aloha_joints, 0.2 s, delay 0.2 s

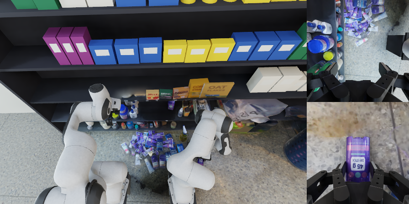R joints -26 68 -19 -111 -145 199 -103, 200 -458 -213, -25 4 -97, 22 98 -2, 48. L joints 1 -42 0 -153 -1 112 44, 334 231 319, 2 -2 -100, -100 -3 -2, 85. Camera -165 -40 1250, 56 0 -83, -1 -100 0
[0.016, -0.726, -0.001, -2.665, -0.017, 1.962, 0.774, 1.00, -0.461, 1.193, -0.337, -1.929, -2.526, 3.474, -1.802, 0.57]

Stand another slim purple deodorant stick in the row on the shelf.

[0.016, -0.726, -0.001, -2.665, -0.017, 1.962, 0.774, 1.00, -0.443, 1.112, -0.358, -2.002, -2.539, 3.487, -1.805, 0.10]
